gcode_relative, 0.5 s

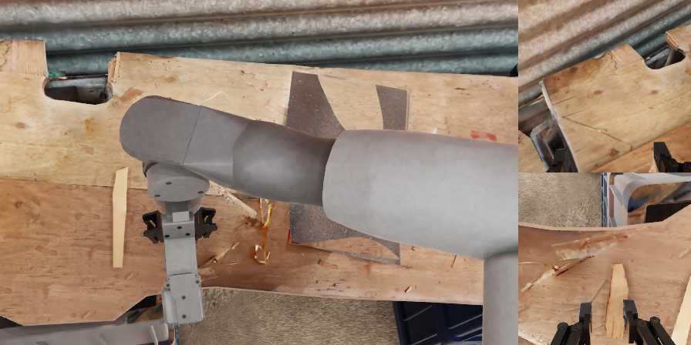R 396 14 36, -2 0 -100, -11 99 0, 27. L 467 411 197, 74 -36 -57, -43 -90 1, 72. Camera 150 -2 845, 38 -10 -92, -4 -99 10

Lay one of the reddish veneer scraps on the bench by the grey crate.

T1 G91 G1 X37.8 Y-62.3 Z5.8 A0.5 B0.0 C11.0 S20.5
